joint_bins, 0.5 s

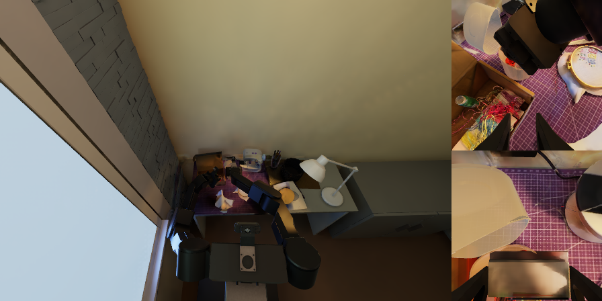R joints -60 -5 75 -47 -64 -46 45, 628 44 69, 56 4 -83, 8 -100 1, 70. L joints 29 -24 -17 84 41 -33 -60, 529 150 130, 51 -57 -64, -74 -67 0, 23. Camera -95 61 1216, 63 3 -78, 3 -100 -2

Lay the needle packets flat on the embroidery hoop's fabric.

127 130 128 124 128 126 130 169 128 128 128 128 128 128 128 59
